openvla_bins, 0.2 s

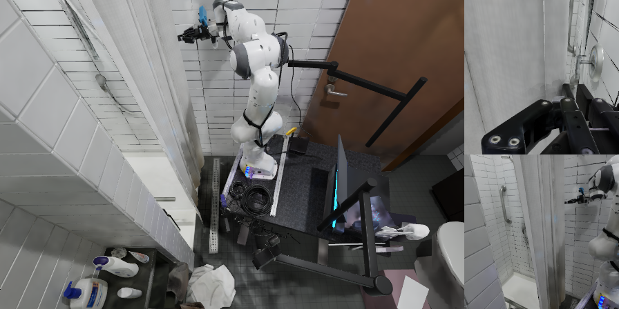R -286 -626 1180, -98 18 10, -9 -82 57, 9. Camera 1120, 0 -57 -82

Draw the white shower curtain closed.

128 126 130 128 128 128 61
